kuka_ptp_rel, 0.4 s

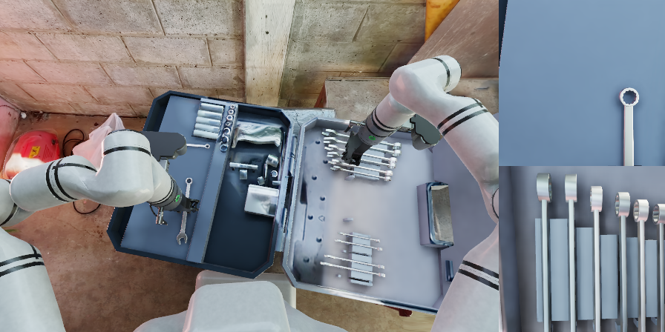R joints 79 60 -154 -52 -65 -84 301, 415 -260 39, 1 4 -100, -99 17 0, 4. L joints -71 -68 118 106 83 103 -256, 266 153 52, 0 1 -100, -3 -100 -1, 19. Camera 152 0 705, 33 -1 -94, 1 -100 1

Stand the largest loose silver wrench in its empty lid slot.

R: PTP_REL {A1 -0.24, A2 0.32, A3 -0.07, A4 -0.08, A5 -0.14, A6 0.44, A7 0.13}
R: GRIP(0.0)
L: PTP_REL {A1 -0.20, A2 0.12, A3 -0.02, A4 -0.04, A5 -0.15, A6 0.22, A7 -0.12}
L: GRIP(18.5)
